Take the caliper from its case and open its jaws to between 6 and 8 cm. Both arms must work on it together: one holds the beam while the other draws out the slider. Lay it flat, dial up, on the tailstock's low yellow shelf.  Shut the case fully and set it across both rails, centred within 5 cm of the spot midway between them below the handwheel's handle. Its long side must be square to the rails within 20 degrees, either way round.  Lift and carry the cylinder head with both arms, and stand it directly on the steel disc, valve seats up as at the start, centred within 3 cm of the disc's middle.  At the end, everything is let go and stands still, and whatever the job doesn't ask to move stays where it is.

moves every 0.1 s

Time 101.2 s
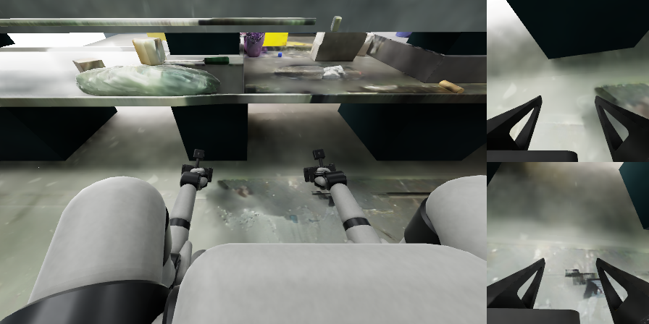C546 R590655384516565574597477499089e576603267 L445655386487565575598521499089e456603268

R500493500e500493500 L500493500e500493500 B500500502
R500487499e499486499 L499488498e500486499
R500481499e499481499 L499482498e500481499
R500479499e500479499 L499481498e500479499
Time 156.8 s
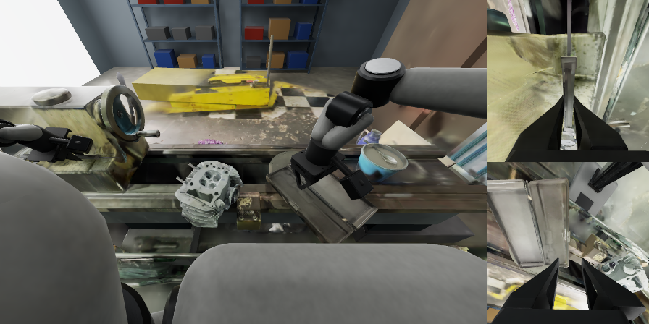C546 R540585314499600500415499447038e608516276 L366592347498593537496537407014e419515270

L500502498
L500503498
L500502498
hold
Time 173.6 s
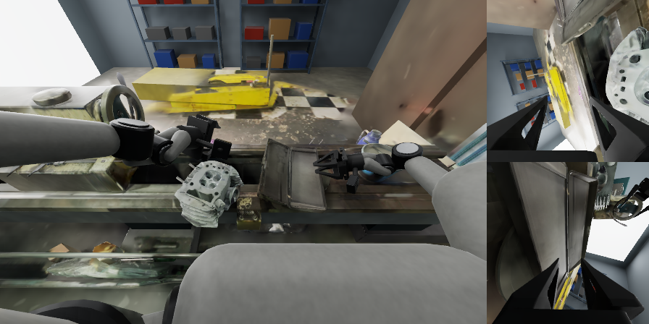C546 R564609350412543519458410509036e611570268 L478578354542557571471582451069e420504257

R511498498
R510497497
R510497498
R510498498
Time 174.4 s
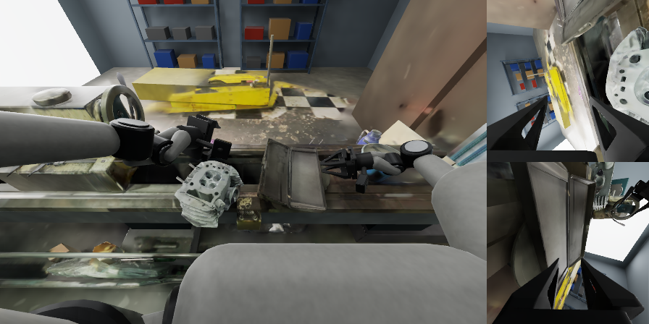C546 R569607349412543519458410508036e612568268 L478578354542557571471582451069e420504257

R502501498
R502501499
R502501499
hold
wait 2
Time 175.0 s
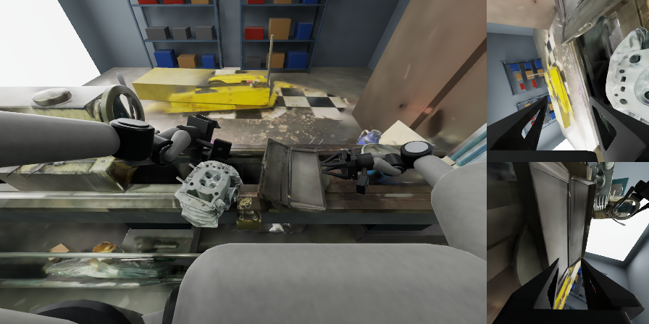C546 R569607349412543519458410509036e613567267 L478578354542557571471582451069e420504257

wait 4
R486496502499501493500
R472492505499502486500
R478490504500501490500
R484488507501502489500
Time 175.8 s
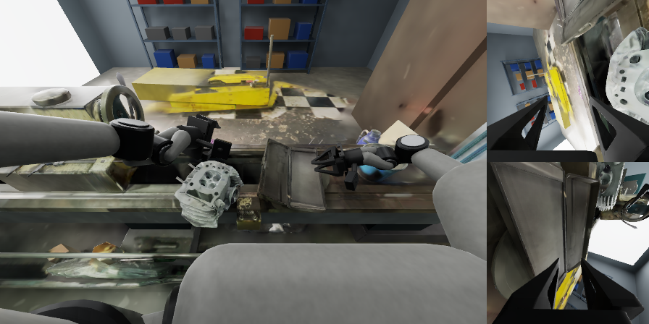C546 R561606350419555521446416511036e616560267 L478578354542557571471582451069e420504257

R477491508500503485500
R476491502499500490500
R479488507501501489500
R476493508499503484500
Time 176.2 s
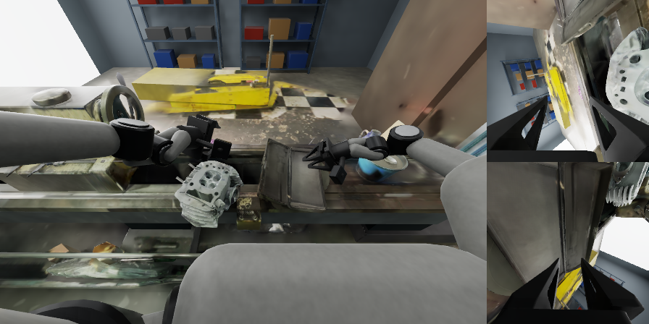C546 R553605352432570522432428514036e617553268 L478578354542557571471582451069e420504257

R475491502500500491500
R477490507501501490500
R472495508499503485500
R472491503500500491500
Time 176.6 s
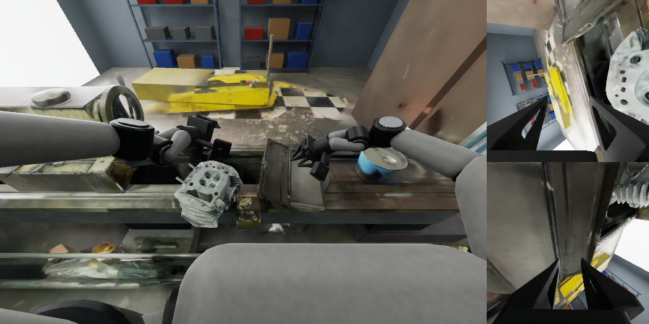C546 R543603353445581522420442516036e615551272 L478578354542557571471582451069e420504257

R472489506501500492500
R473497509499503486500
R473496503499500491500
R474492504501500493500
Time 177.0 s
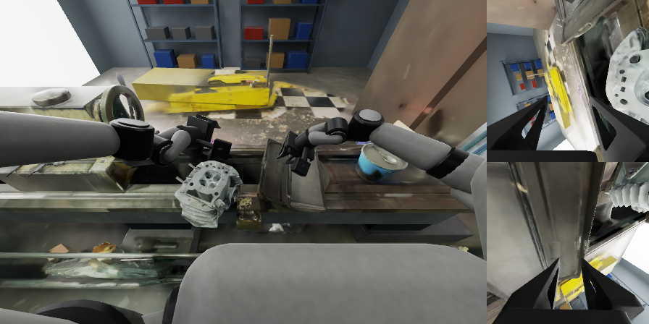C546 R534603355457588522413453518036e611553278 L478578354542557571471582451069e420504257

R479498506500502489500
R474498503500500490500
R482496502500500495500
R489497503500501495500
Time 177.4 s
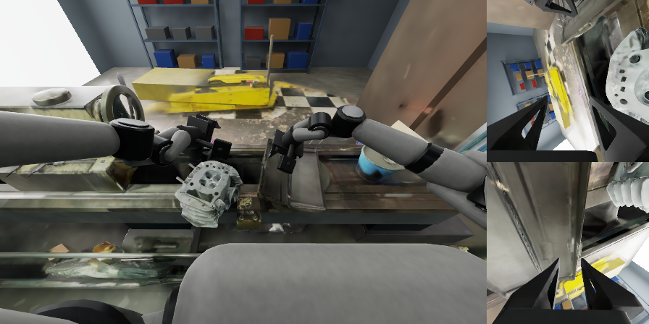C546 R527603356468592522409463520036e606555283 L478578354542557571471582451069e420504257

R489499503500501493500
R486499502500500494500
R488497502500500496500
R492498503500501496500
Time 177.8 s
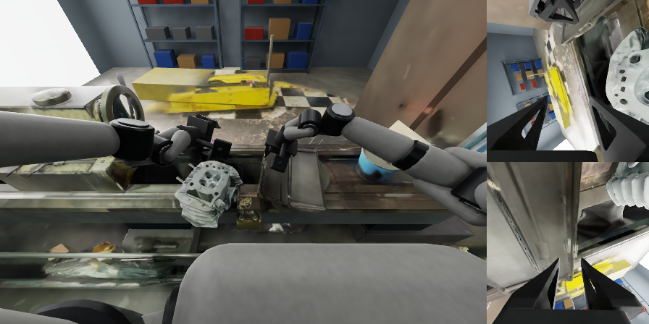C546 R523603357474594522407470520036e603556287 L478578354542557571471582451069e420504257

R492499502500501495500
R492499501500500495500
R492498501500500496500
R495498501
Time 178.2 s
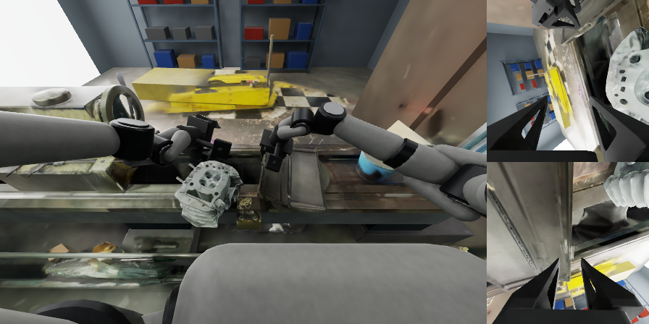C546 R520603357479595522406474521036e600556289 L478578354542557571471582451069e420504257

R497499501
Re499494503
Re499494502
R499497500
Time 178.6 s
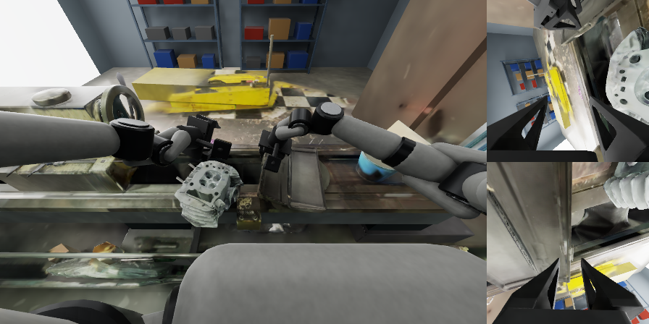C546 R520604357480596522405475520036e600555290 L478578354542557571471582451069e420504257

R498497500
hold
hold
hold
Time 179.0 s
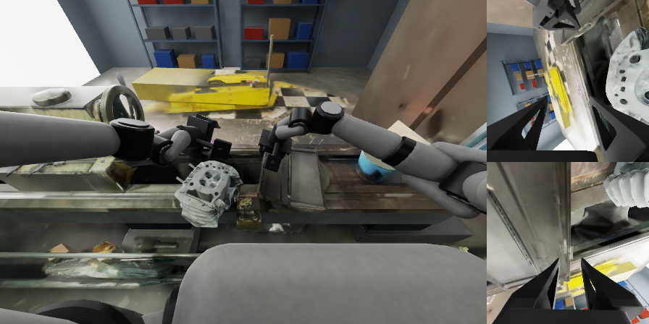C546 R520603358480595522405475521036e600555290 L478578354542557571471582451069e420504257

hold
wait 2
R498510502500500500494
R496520504500500500494
R493526504499499500492
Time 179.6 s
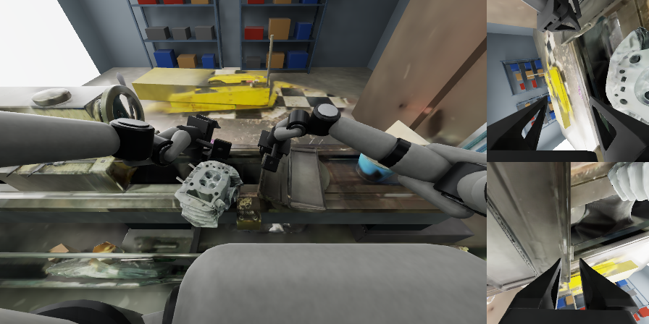C546 R520607360481595523405476522029e599557290 L478578354542557571471582451070e420504257

R492528501
R494516500500499501472
R496506498500499501474
R497501499500499501489
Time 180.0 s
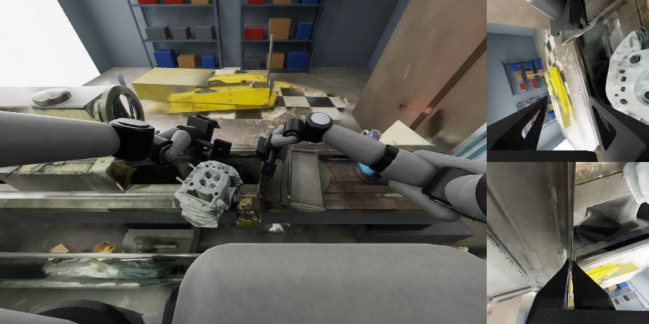C546 R519613360481596522405476521003e597560291 L478578354542557571471582451070e420504257

R498500499
R497500499
R497500498
R500493498501499508497
R504487498503499515497
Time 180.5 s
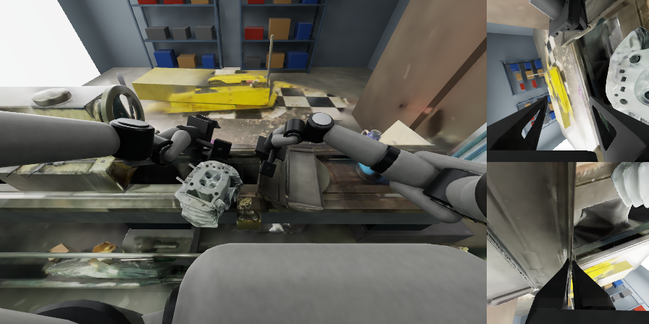C546 R517610360472593524407468519004e598560289 L478578354542557571471582451070e420504257

R511486497503500518497
R515487498503501517497
R515487497503501517497
R515488496503501517497
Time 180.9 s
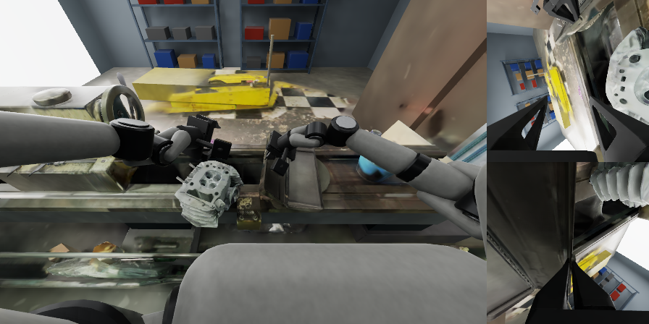C546 R520605359452583529417446517003e605560282 L478578354542557571471582451070e420504257

R516489496502500517497
R516490495502500517497
R517490496503501518497
R517490495503500518497
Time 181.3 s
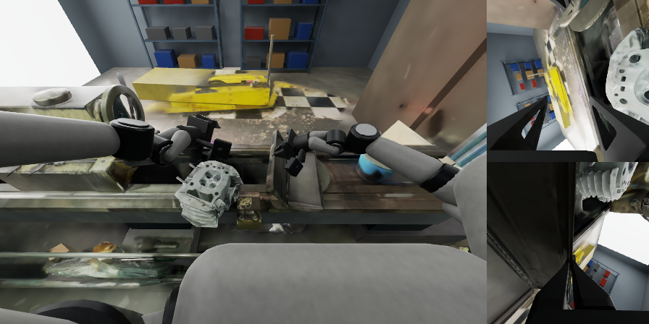C546 R526598358430563533437423512003e612560274 L478578354542557571471582451070e420504257

R518492494503500518497
R519493494502500518497
R521495495502501517497
R521495496503501517497
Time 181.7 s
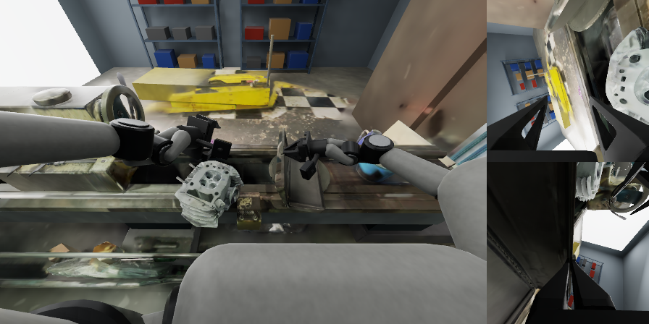C546 R533594356416540536460409508003e614562268 L478578354542557571471582451070e420504257

R521496495503500517497
R521498495503500517497
R521499496503500518497
R521499496503500518497
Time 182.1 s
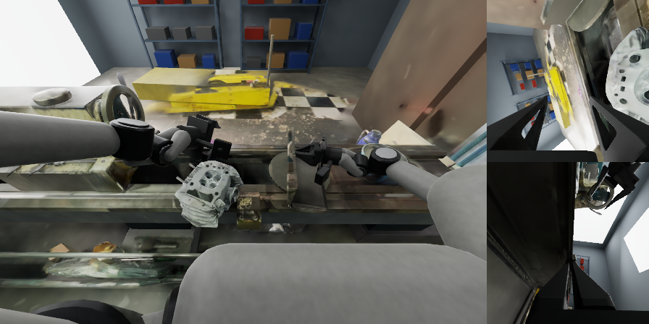C546 R541593354408515537485401503003e614567264 L478578354542557571471582451070e420504257

R511500497502501511497
R509500498502501509497e488528491
R511500497502500510497e483534491
R511504497500500512497
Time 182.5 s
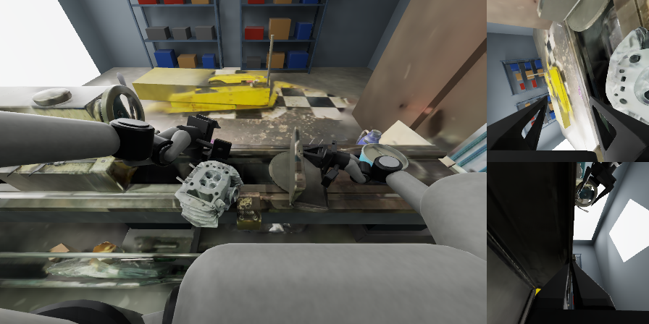C546 R547592354407500538500400499003e609577261 L478578354542557571471582451070e420504257

R504503496500500508497
R504501498501500505497e486519496
R506501498501500506497e482523496
R506503500501501507497
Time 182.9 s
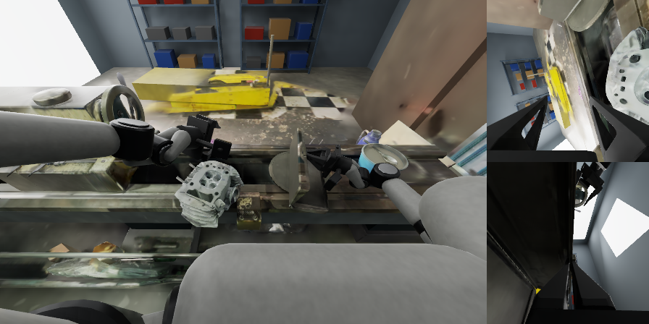C546 R549593353408490537510400498003e604584260 L478578354542557571471582451070e420504257

R505502499501500507497
R507500499501500507497
R505500499501500505497e480518500
R502499500e483515499
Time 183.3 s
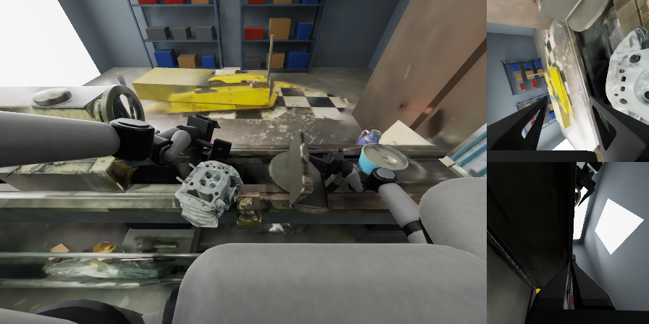C546 R551593352409482537517402496003e599589260 L478578354542557571471582451070e420504257

R499501501
hold
hold
hold
R500499500500500499540
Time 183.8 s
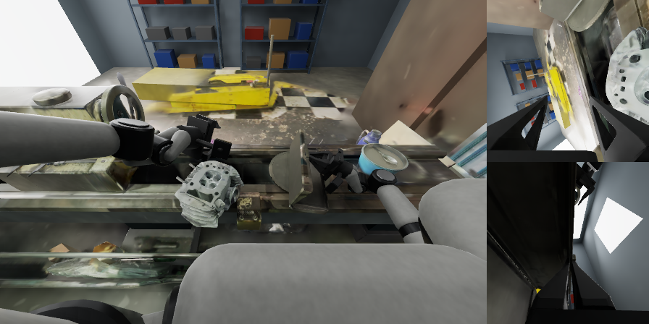C546 R551593352409482537518402496003e598591260 L478578354542557571471582451070e420504257

R500499500500500499540
R500500500500500499535
R500500500500500499515
hold
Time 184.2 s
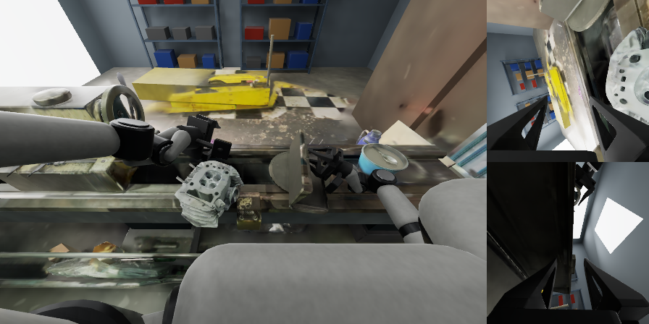C546 R551593352409482537518402496047e598591260 L478578354542557571471582451070e420504257

hold
hold
hold
R498502501498500493505
R497505501497500485505
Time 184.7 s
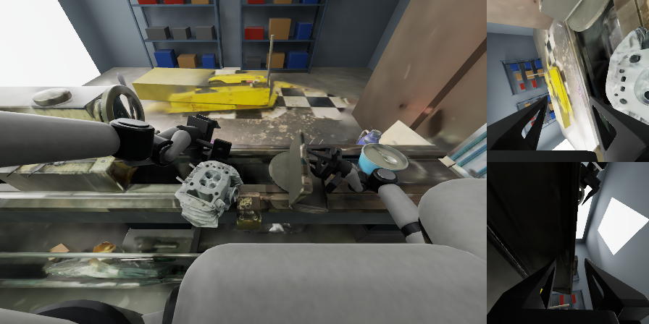C546 R550594353408489537511401498050e599590259 L478578354542557571471582451070e420504257

R498504500497500482507e514488495
R498504501496500482505e514487496
R498504501496500483506
R499507500496500482500
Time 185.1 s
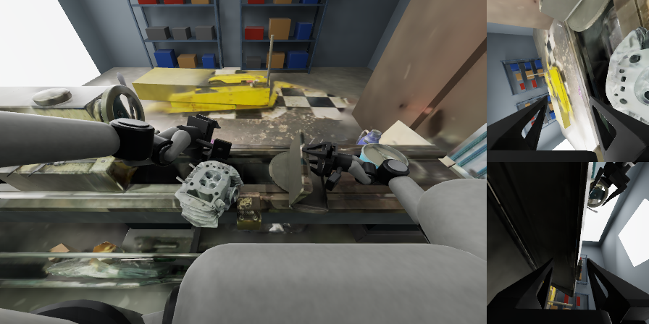C546 R549597353409516537485401504057e605584258 L478578354542557571471582451070e420504257

R498507499496500482500
R499506500497500482500
R500507500497500482500
R501507500496500482500
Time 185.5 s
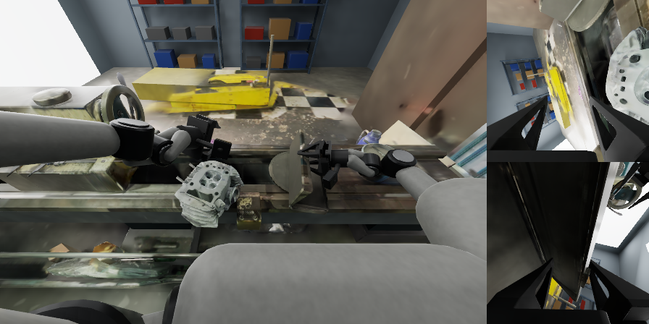C546 R548600353416540536460409509058e611576258 L478578354542557571471582451070e420504257

R510504497497499486493
R520504496498500489492
R527505494499500497485
R528507492499500503490
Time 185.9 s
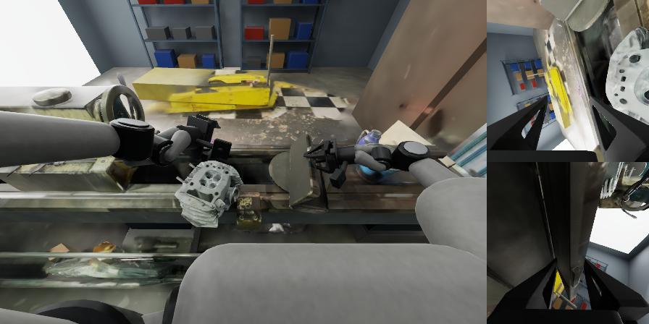C546 R555601352420549535451414509042e615571258 L478578354542557571471582451070e420504257

R526513492500500507491
R524518493501500507500
R520516495500500506500
R516512496500500504500
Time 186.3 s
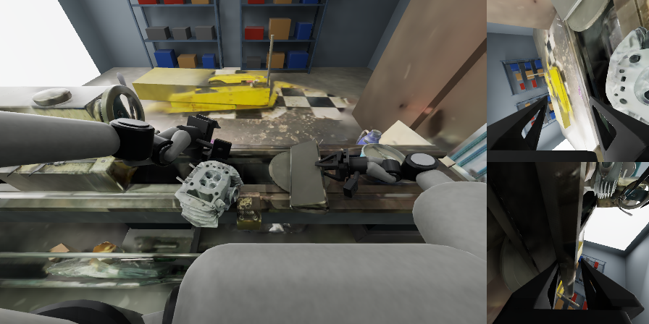C546 R565608349418544535456411510036e613575256 L478578354542557571471582451070e420504257

R509504498
R508500499
R509500497e503494500
R512498498e506491500
